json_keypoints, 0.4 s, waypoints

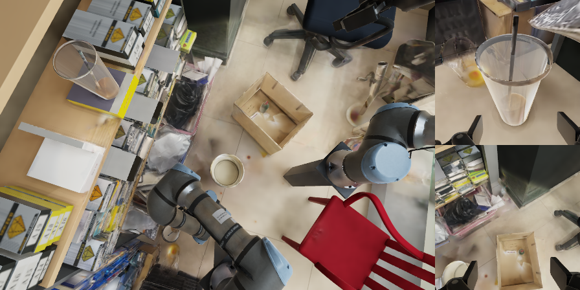R 370 -366 1008, 48 -1 -88, -1 -100 0, 87. L 278 410 110, 1 77 -64, 100 1 4, 88. Camera 280 116 1410, 15 -14 -98, -67 -74 0
{"right": {"points": [311.6, -365.0, 1112.7, 370.3, -312.6, 1007.4, 368.8, -419.9, 1007.9]}, "left": {"points": [276.5, 317.7, 186.4, 331.7, 411.1, 112.1, 224.3, 409.5, 108.0]}}

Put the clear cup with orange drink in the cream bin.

{"left": {"points": [275.0, 375.6, 140.4, 328.6, 479.2, 79.8, 221.1, 477.5, 77.0]}}
